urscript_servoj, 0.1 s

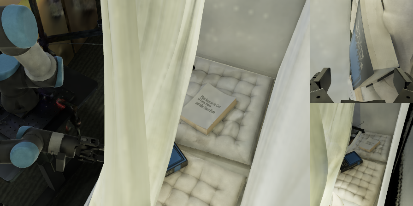R joints -235 -66 126 -7 16 -141, 495 -61 119, 88 41 -21, -20 -9 -98, 75. Camera 981 -528 1299, -31 51 -80, 85 53 0
servoj([-4.1057, -1.1510, 2.1949, -0.1290, 0.2736, -2.4680])
rq_move(31)

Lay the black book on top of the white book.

servoj([-4.0494, -1.0868, 2.2579, -0.6161, 0.2559, -2.1084])
